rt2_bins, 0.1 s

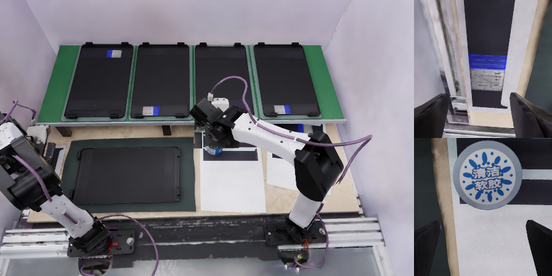R 286 -62 103, 47 -1 -88, -3 -100 -1, 89. L 226 528 50, 9 8 -99, -3 -100 -9, 64. Camera -180 19 963, 49 -6 -87, -6 -100 3

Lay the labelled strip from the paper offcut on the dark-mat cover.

0 128 128 128 128 128 128 1 128 128 128 128 128 128 74
